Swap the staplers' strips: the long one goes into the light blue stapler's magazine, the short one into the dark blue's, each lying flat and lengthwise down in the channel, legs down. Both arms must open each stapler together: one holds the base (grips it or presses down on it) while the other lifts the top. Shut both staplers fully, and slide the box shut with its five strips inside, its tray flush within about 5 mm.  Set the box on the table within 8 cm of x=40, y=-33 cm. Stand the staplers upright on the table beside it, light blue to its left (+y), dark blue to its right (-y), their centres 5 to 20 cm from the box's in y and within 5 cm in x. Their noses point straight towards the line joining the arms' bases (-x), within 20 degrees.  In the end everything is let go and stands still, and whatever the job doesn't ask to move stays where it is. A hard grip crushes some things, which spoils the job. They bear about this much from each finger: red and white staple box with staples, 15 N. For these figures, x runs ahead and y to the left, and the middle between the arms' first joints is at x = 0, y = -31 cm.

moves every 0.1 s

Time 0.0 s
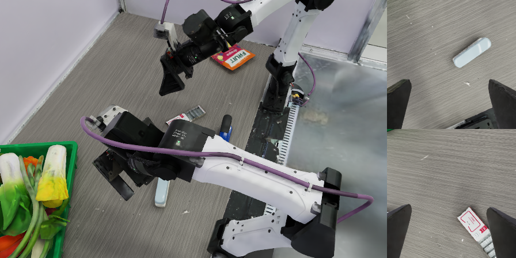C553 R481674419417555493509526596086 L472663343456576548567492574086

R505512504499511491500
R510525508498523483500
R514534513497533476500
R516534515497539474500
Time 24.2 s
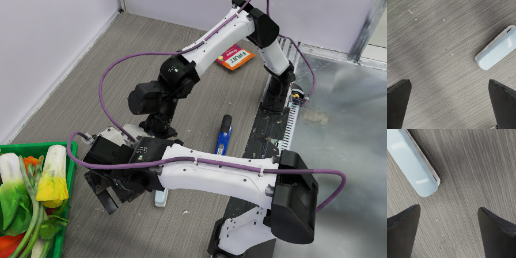C553 R476699375471587461423503563066 L464684341466584543577499564086

R507498469499463502500 L489498422500469499500
R515502465500455500500 L493497418500469500500
R521505463502457499500 L500498440500483500500
R524506463502461498500 L502498459500494500500
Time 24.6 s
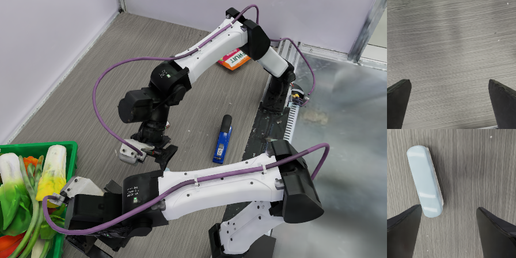C553 R473697363481585450405498532062 L459683313452584527546498589086

R525506469502473496500 L503498483
R524505474502482495500 L502497497500506500500
R521506488503490494500 L502497503500506500500
R517506497503494494500 L502497503500504500500
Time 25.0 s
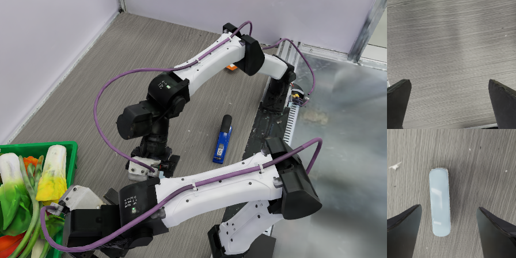C553 R476696354489585448401497516062 L459683310452583528548498588086

R514507503502496494500 L502497502
R511506504502496495500 L502497501
R510506503501496496500 L501497501
R510506503501496496500 L501498501
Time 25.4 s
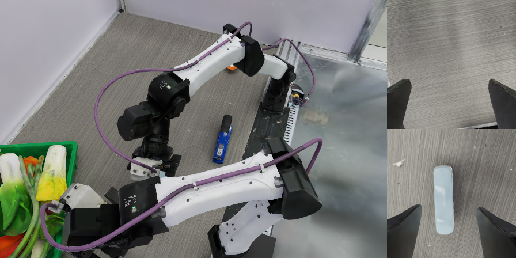C553 R477697354491586449401498514062 L459683310453583529549498587086

R509505502500497496500
R507505502501498497500
R505505502501499497500
R503505503
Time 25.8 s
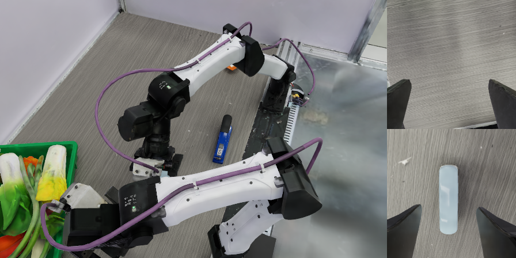C553 R479697354494586449401501512062 L459682311453584529550498587086

R502504502
R500504501
R500503500
R500502500
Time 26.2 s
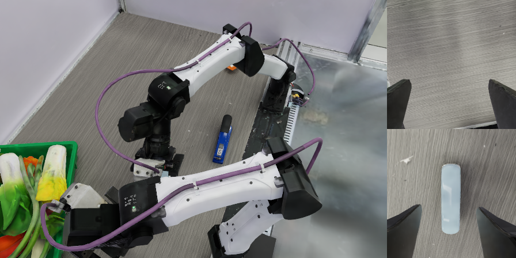C553 R479698354495586449401502512062 L459682311453584529550498587086

hold
hold
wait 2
R499515501503499500495
R498528503506498500495
